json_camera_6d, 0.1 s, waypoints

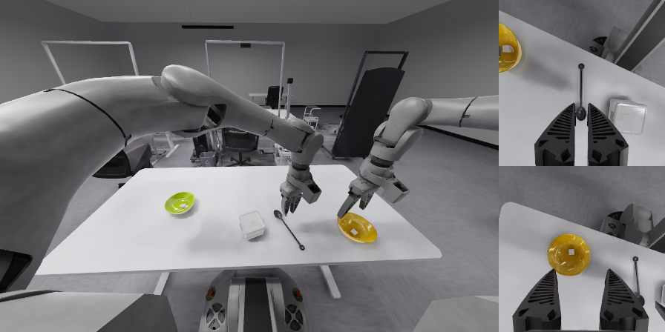R 432 192 590, 0 84 54, -94 19 -30, 119. L 173 200 615, -1 83 55, -90 24 -37, 29. Base. Camera 616, 0 -84 -55
{"right": {"position": [0.432, 0.192, 0.590], "rotation": [0.354, 0.510, -0.784, -0.935, 0.189, -0.299], "gripper": 0.119}, "left": {"position": [0.173, 0.200, 0.615], "rotation": [0.443, 0.499, -0.745, -0.896, 0.240, -0.373], "gripper": 0.029}, "base": [0.000, 0.000, 0.000]}

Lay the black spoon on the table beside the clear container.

{"right": {"position": [0.432, 0.192, 0.590], "rotation": [0.357, 0.508, -0.784, -0.934, 0.195, -0.299], "gripper": 0.120}, "left": {"position": [0.174, 0.200, 0.614], "rotation": [0.440, 0.487, -0.754, -0.898, 0.234, -0.373], "gripper": 0.030}, "base": [0.000, 0.000, -0.001]}
